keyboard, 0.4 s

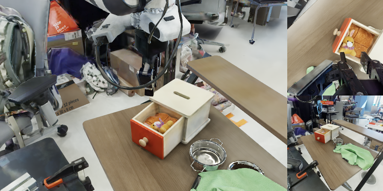R 18 365 570, 0 99 11, 23 -11 97, 27. Camera 598, 0 57 82, 100 0 0

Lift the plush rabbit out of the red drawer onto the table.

> d5 f58 w13 k1 e16 l1
